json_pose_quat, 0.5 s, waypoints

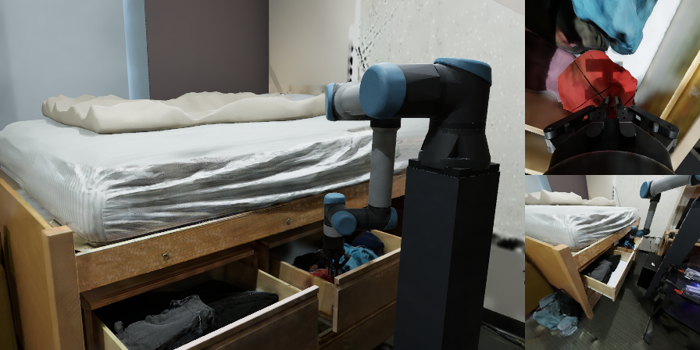R 544 -112 -511, 2 -4 -100, -82 -57 1, 10. Camera -623 848 203, 85 -48 -22, -49 -87 0
{"arm": {"position": [0.544, -0.112, -0.511], "rotation": [0.013, 0.885, -0.465, 0.018], "gripper": 0.010}}

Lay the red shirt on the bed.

{"arm": {"position": [0.547, -0.114, -0.346], "rotation": [0.015, 0.885, -0.465, 0.022], "gripper": 0.000}}
